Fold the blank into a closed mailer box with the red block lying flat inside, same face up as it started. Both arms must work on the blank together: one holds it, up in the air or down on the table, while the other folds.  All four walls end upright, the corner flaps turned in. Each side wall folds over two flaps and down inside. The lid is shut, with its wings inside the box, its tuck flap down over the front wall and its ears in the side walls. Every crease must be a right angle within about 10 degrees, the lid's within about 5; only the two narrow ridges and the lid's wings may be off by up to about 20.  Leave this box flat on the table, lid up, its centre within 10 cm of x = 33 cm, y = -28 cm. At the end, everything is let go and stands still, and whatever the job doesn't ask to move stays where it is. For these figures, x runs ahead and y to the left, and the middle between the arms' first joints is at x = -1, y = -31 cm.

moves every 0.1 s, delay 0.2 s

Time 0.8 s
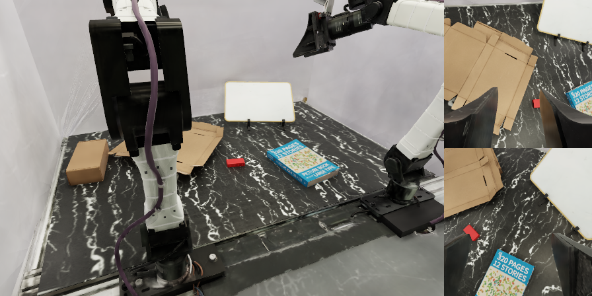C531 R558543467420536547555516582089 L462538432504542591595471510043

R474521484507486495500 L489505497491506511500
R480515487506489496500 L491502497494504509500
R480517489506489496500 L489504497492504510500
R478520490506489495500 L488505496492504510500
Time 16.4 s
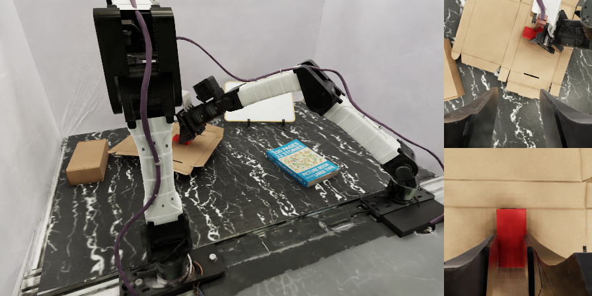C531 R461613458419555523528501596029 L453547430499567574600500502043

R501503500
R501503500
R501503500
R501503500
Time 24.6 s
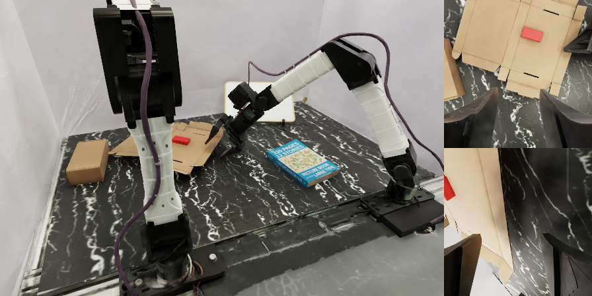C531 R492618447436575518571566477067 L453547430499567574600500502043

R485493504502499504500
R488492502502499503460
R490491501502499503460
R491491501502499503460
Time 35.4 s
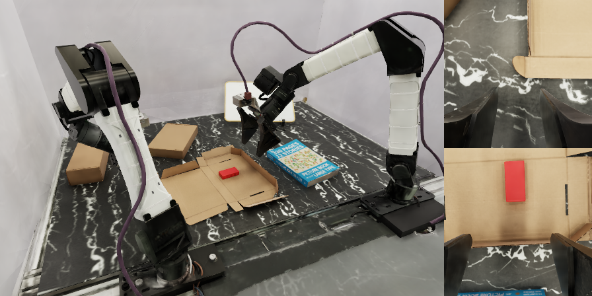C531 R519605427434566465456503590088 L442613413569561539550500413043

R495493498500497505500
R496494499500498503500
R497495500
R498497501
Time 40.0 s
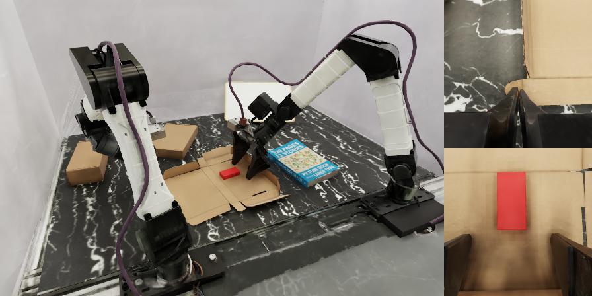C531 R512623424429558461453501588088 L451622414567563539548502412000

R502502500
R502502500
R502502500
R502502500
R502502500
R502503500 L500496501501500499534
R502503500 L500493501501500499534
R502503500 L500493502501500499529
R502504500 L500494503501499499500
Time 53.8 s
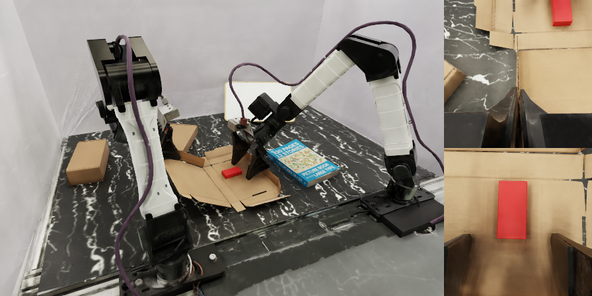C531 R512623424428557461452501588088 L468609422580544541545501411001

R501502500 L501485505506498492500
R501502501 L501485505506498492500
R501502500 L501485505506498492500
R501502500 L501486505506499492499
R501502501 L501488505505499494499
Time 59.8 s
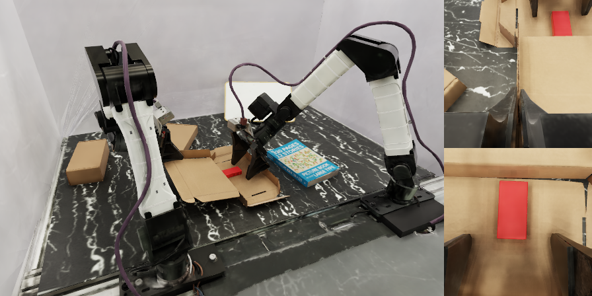C531 R511623424428557461452501588088 L470609424585529545547500412001

R500467502 L501496499
R502461516501501495488 L501496499
R503456530504502494488 L501496499
R500452542507501495490 L501496500
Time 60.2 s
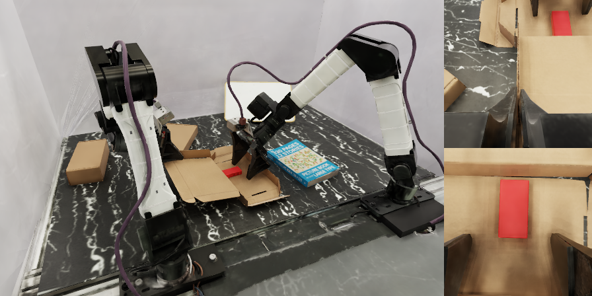C531 R512622423431560460453503588087 L470609424585529545547500412001

R495453543509500500500 L501496500
R490462544509499502500 L501497500
R488470538508498503500 L500498500
R483473535508498504500 L500498501
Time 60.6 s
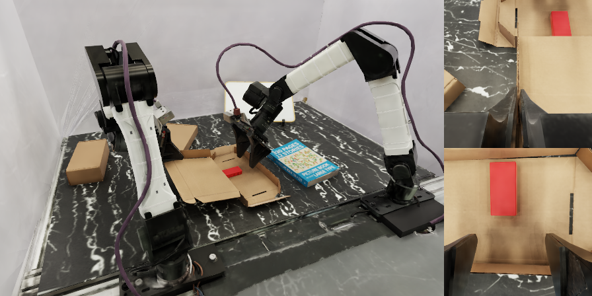C531 R516617430440571462456510589076 L470609423585529545547500412001

R482471530508498508500 L500499501
R481468530509498510500
R480466530509498511500
R477465532509499512500
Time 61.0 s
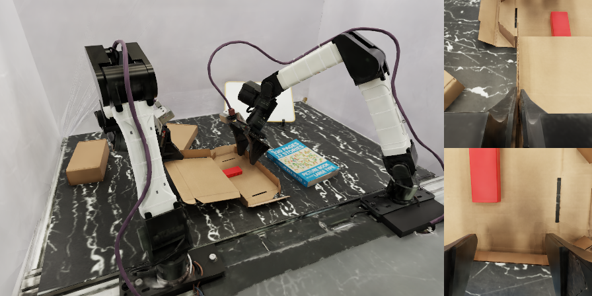C531 R516619434448576462456514589076 L470609423585529545547499412001

R477465532509499513500
R478466531509499513500
R478466531509499513500
R477466531509499513500
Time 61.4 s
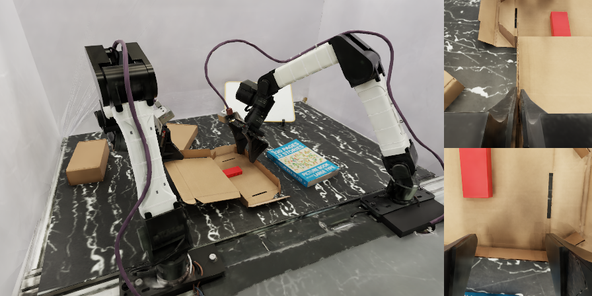C531 R516619437451578462456515588076 L470609423585529545547499412001

R477466528509499513500
R478465525509499514500
R479465523508499515500
R478465523508499515500
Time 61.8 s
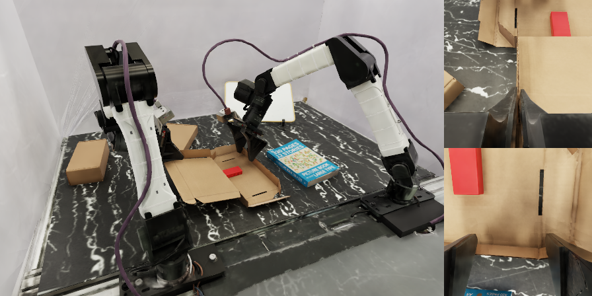C531 R516619440453580463456514588076 L470609423585529545547499412001

R478465523508499516500
R477465523508499516500
R479467521507500515500
R482472514506499513500
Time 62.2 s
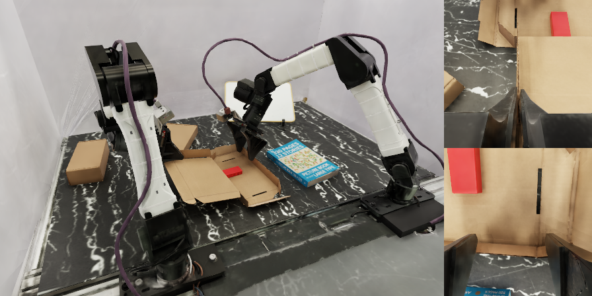C531 R515618441452580464455513588076 L470609423585529545547499412001

R486477506504499510500
R490482501502498507500
R494486499501499505500
R497493498
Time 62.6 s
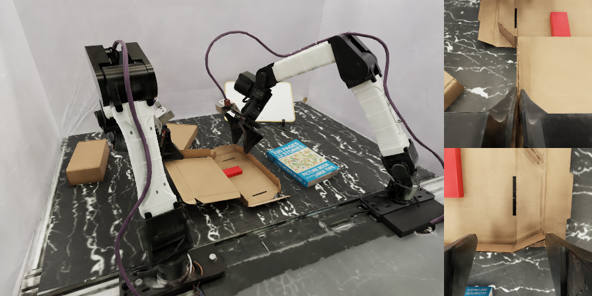C531 R511614446445577468455505589076 L470608423585529545547499412001

R500499498
R502503497
R503505497
R503505498
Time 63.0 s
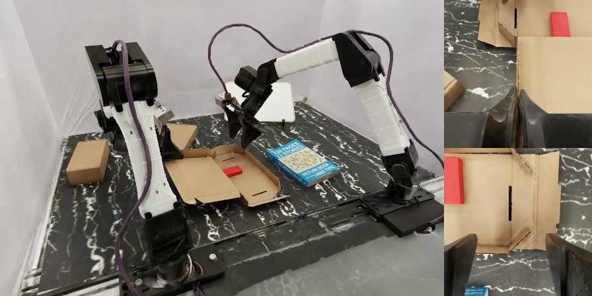C531 R509610446441575469454501589076 L470608423585528545547499412001

R503505498
R503505498
R503505498
R503505499
R503505499
R503505499
R503515500
R503523502 L500502500
R502528504 L500503500
R499524505 L500503500
R497523507 L500504500
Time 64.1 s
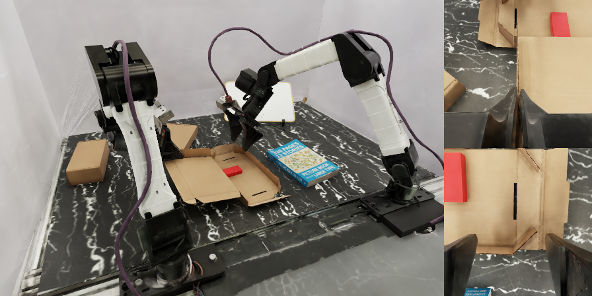C531 R511612445442575468454503589076 L470608423585528545547500412001

R498524506 L500505500
R499521506 L500505500
R500521505 L500505499
R499520505 L501505499
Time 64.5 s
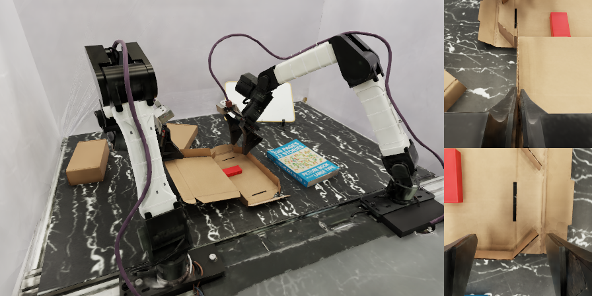C531 R511616445442575468454502589076 L470608424585528545547500412001

R500521505 L501505499
R499520503500500499474 L501504499
R499518501500500499474 L501504498
R497515501500500499460 L501503497
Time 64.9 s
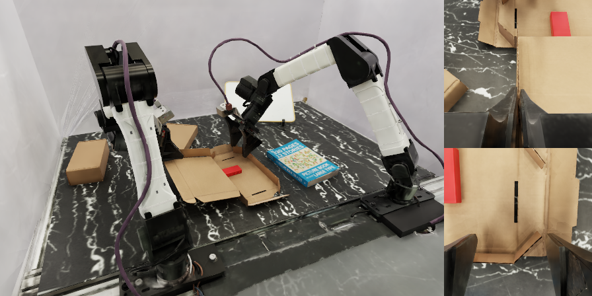C531 R511618445442575468454502589073 L470609424584528545547501412001

R496513499500500499476 L501502497
R497512500500500499461 L501502497
R498512500500500499476 L502502497
R498513500499501498484 L501502497
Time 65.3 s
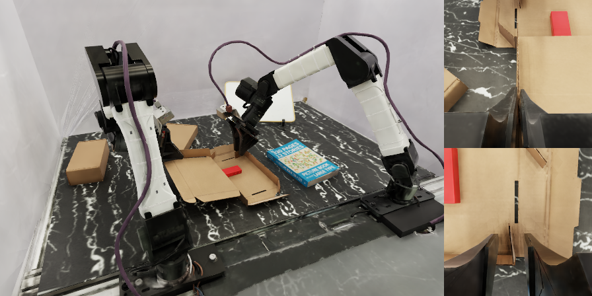C531 R510619445442575468454501589026 L470609424584528545547501412001

R498513500 L501502498
R498512500
R498512500
R498512500
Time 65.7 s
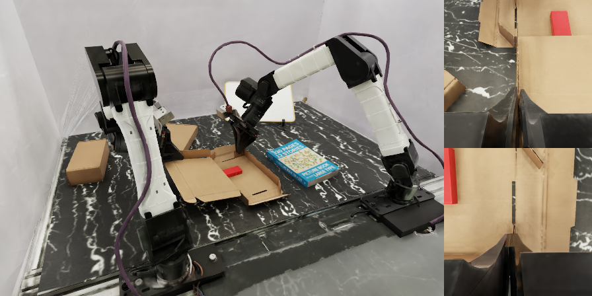C531 R510619445441575468454501589002 L470609424585528545547500412001

R498512500
R498511500
R499507500
R499503500
hold
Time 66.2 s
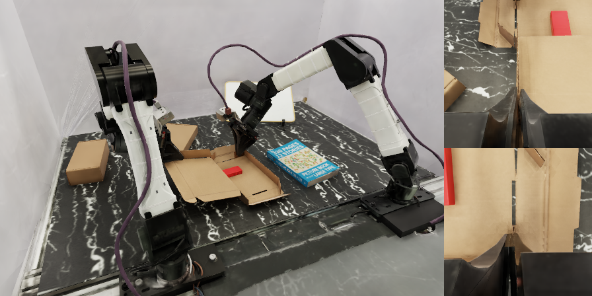C531 R510622445442575468454503589002 L470609424585528545547500412001

hold
R498500500501499500540
R498500500501499500540
R493497499501499500540
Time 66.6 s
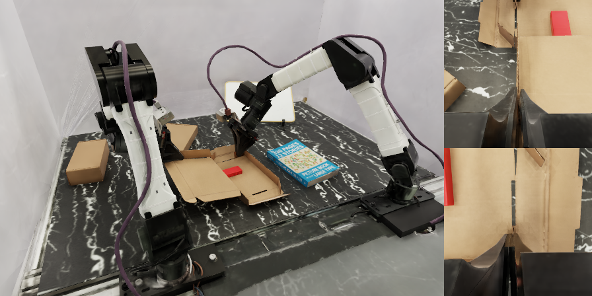C531 R510622445442575468455503589007 L470609424585528545547500412001

R489492500502500501534
R480492497501500501530
R475492493500500501517
R470493489
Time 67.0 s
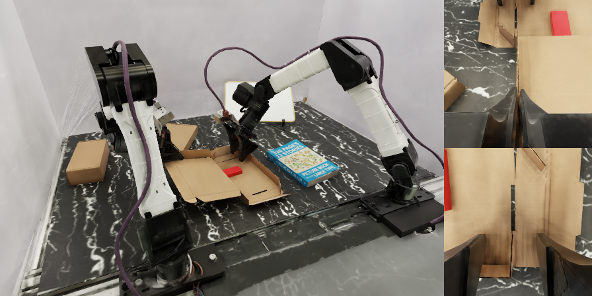C531 R508623445443576468454503589064 L470609424585528545547500412001

R472495487
R479496489
R482496492
R486496495
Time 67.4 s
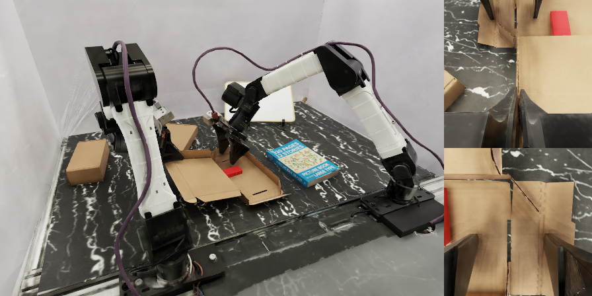C531 R499623441443576468453502588073 L470609424585528545547500412001

R487496496
R488496495
R491496496
R492497497
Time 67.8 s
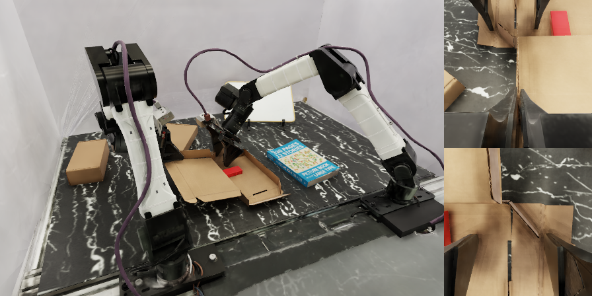C531 R495623439443576468453502588073 L470609424585528545547500412001

R493497497
R495497498500501501476
R497497499500500501476
R500497499500500501460
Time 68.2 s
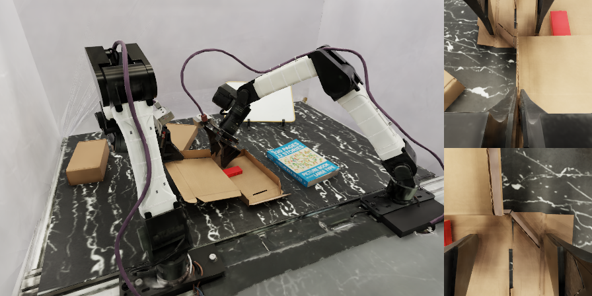C531 R493623437443576468454503589071 L470609424585528545547500412001

R502497500500500501476
R503497500500500501462
R504497500500500501477
R504497500500500501485
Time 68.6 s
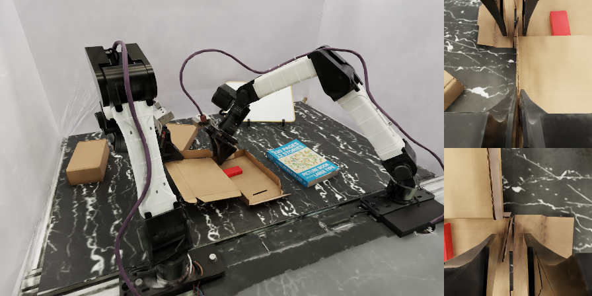C531 R493623437443576469454502589025 L470609423585528545547499412001

R505497500
R505497500
R505497500
R505497500
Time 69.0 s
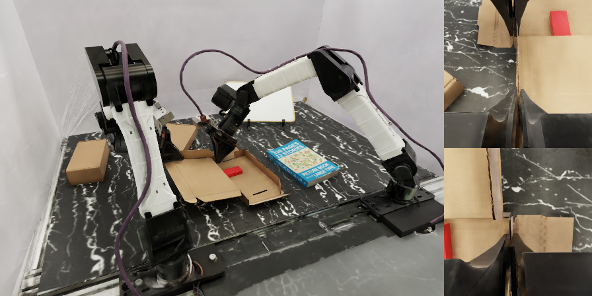C531 R493623437443576469454502589003 L470609423585528545547499412001

R505496500
R505496500
R505497500
R504497500
R504497499
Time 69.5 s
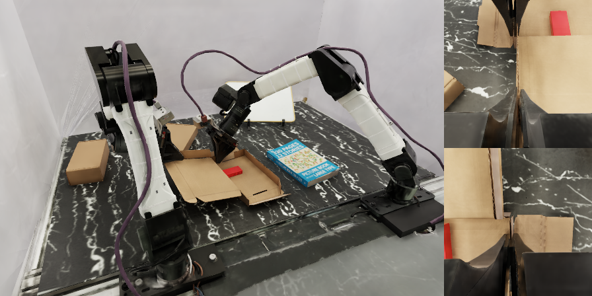C531 R493623437442576469454501589003 L470609423585528545547499412001

R503497498
R503497498
R503497498
R501497498
R500497499
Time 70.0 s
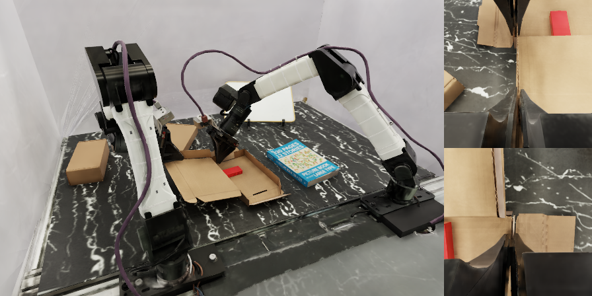C531 R494623437443576469454502589003 L470609423585528545547499412001

R499497500
R499497500
R499497500
R499497500
R499498500
R499497500
R499497500
R499498500
R498498501
R498498501
R498498502
R497498503
R497497503500500501527
R497497502500500501527
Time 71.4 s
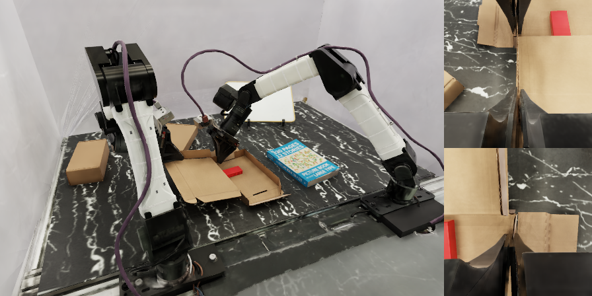C531 R494623436444576468454503589003 L470609423585528545547499412001

R498489505500500502530
R497482508502501502511
R500472512502501503518
R501464515503501503511
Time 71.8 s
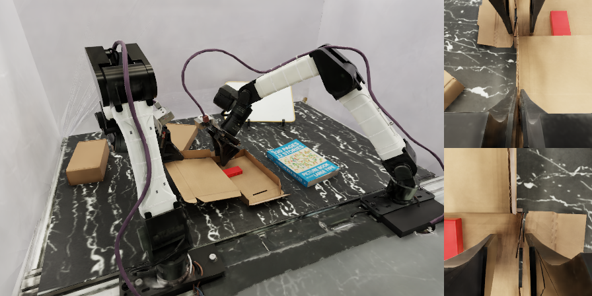C531 R495623435445576466453506588035 L470609423585528545547499412001

R503464525503501506508
R504470531502500507500
R506480532501500507500
R505488530500500506500
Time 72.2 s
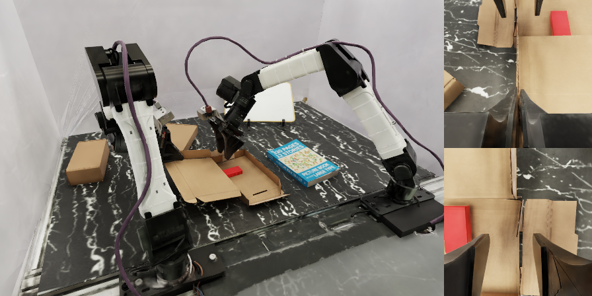C531 R498615438444576466454506589049 L470609423585528545547499412001

R501493520501499505500
R498495515501498506500
R496497514501498506500
R496498515501499506500
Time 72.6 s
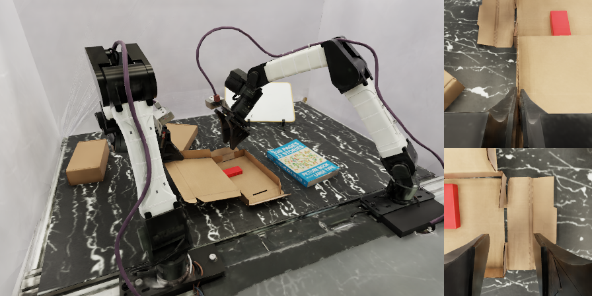C531 R502612445441573466455506589049 L470609423585528545547499412001

R496499515501500505500
R496500515501500505500
R496501514501499505500
R496502514501499505500
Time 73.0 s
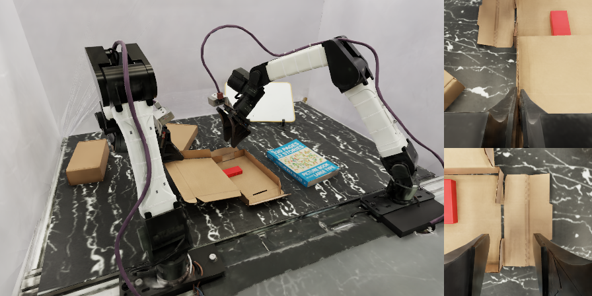C531 R503611447439571464454505589049 L470609423585528545547500412001

R497503515501500504500
R496503513501500504500
R494504510501500503500
R493505508
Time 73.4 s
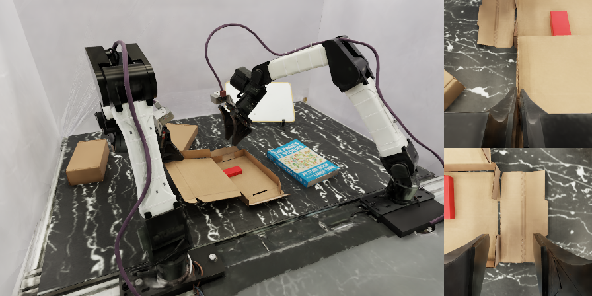C531 R504610449437569464454505589049 L470609424585528545547500412001

R493505507
R493505508
R493505508
R493505508
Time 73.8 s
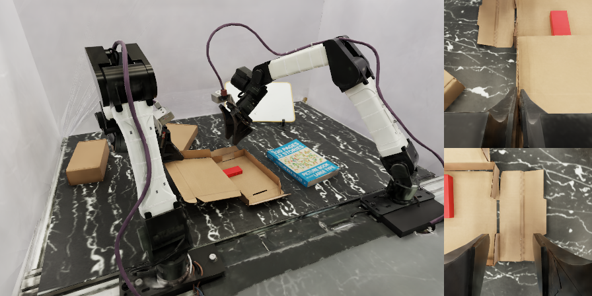C531 R504610449437568463454505589049 L470609424585528545547500412001

R494506507
R496508505
R498507503
R499503502
hold
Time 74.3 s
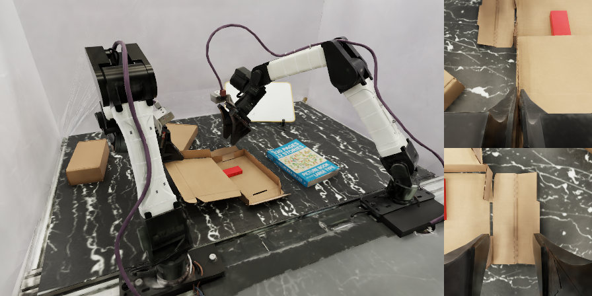C531 R502611451436568464454503589049 L470609424585528545547500412001

R500498501
hold
hold
hold
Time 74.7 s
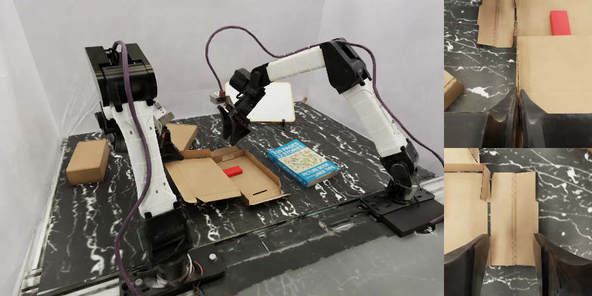C531 R502612451436568464454503589049 L470609424585528545547500412001

R496500490501500500490
R491501481500500500490
R487503472500500499492
R486503465
R483506465
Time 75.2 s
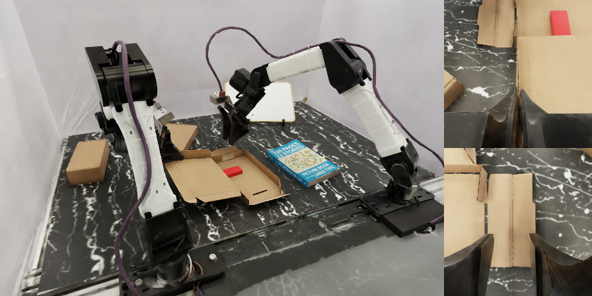C531 R501612451435567465454502589040 L470609424585528545547500412001

R483510472
R488512485502503500500
R493515494502504499500
R496513500502504498500
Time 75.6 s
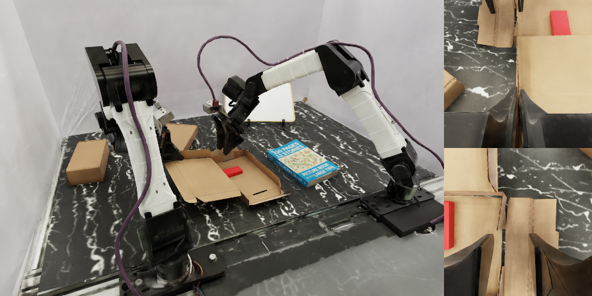C531 R496616442436567462451503587040 L470609424585528545547500412001

R496511503501503498500
R498511502500503497500
R498511502500503496500
R498507502500503497500
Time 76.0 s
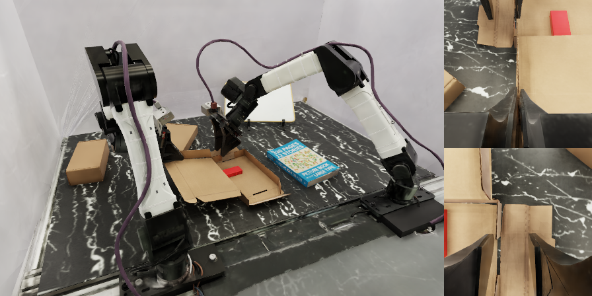C531 R494618442435566463452501588040 L470609424585528545547500412001

R497503503501503497500
R503502504501502497500
R509503504500502497500
R518503506499502498500
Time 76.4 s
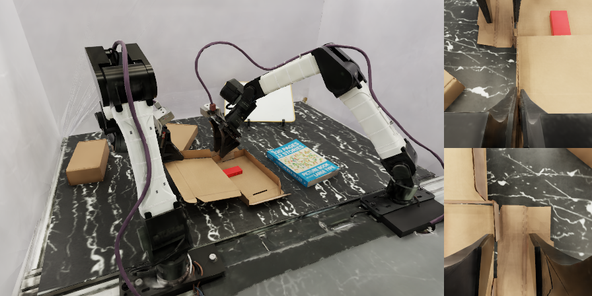C531 R493618443434566464452501588040 L470609424585528545547500412001

R524500507498502499500
R521498514493502500510
R512490520489501502510
R502485514491500504508
